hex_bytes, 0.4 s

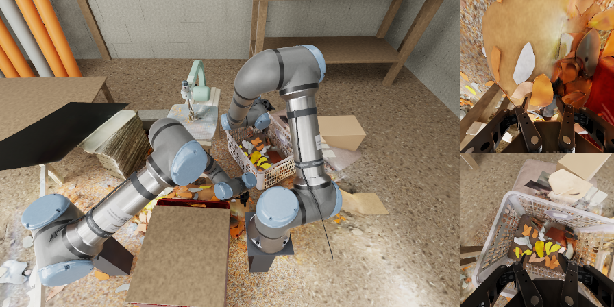R 171 938 968, 21 95 22, 73 0 -69, 72. L -72 1123 598, -52 85 11, -3 11 -99, 68. Camera 738, 0 77 64, 100 0 0

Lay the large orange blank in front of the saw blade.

8008008008008008002CD7FC7F97FF8048068083BF
